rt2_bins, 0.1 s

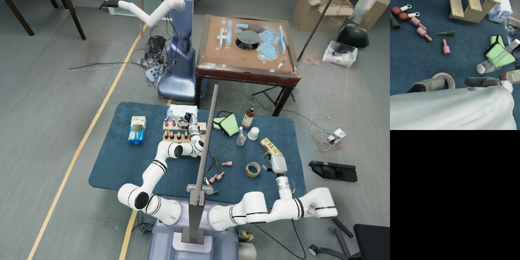R 340 -375 227, 36 55 -75, 92 -7 39, 33, tips -3 98 124, -12 129 143, -19 82 91, -37 86 78, -52 84 64. L 577 159 211, 21 94 -27, 96 -25 -12, 13, tips -29 96 111, -25 110 150, -7 83 92, 3 93 75, 22 92 73. Camera -185 -1 1327, 54 4 -84, 10 -99 2

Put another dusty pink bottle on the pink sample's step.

0 128 128 128 128 128 128 177 128 128 128 128 128 128 128 128 128 128 128 128 128 128 128 128 128 127 128 128 128 255 128 128 128 128 128 128 128 128 128 128 128 128 128 128 128
